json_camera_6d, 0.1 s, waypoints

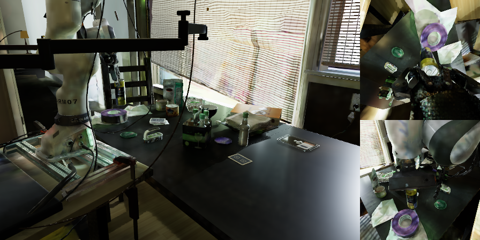R -345 -202 1498, 21 91 37, -8 -36 93, 58. Camera 545, 1 -94 -33
{"arm": {"position": [-0.345, -0.202, 1.498], "rotation": [-0.975, 0.224, -0.003, -0.085, -0.356, 0.930], "gripper": 0.058}}

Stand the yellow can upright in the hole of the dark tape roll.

{"arm": {"position": [-0.380, -0.202, 1.541], "rotation": [-0.977, 0.211, -0.010, -0.080, -0.327, 0.941], "gripper": 0.018}}
